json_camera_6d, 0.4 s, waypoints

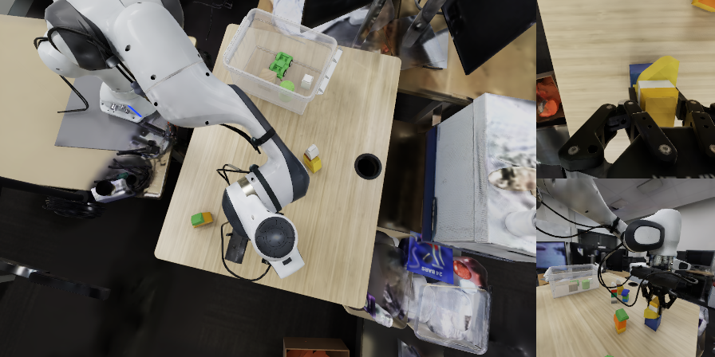R 13 175 778, 0 22 97, 25 -94 22, 43. Camera 876, 0 -22 -98
{"arm": {"position": [0.013, 0.175, 0.778], "rotation": [-0.968, -0.246, 0.055, 0.252, -0.943, 0.215], "gripper": 0.043}}

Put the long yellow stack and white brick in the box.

{"arm": {"position": [0.014, 0.175, 0.777], "rotation": [-0.970, -0.238, 0.053, 0.244, -0.945, 0.216], "gripper": 0.003}}
